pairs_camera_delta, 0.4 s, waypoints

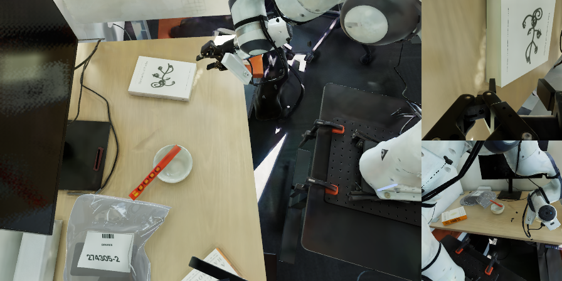R -26 -292 1054, -75 13 65, -64 -39 -67, 55. Camera 950, 0 -38 -93

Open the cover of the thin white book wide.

position x=-19 y=+8 z=+30 rotation rx=-0.1 ry=-0.2 rz=+0.1 grip=+1
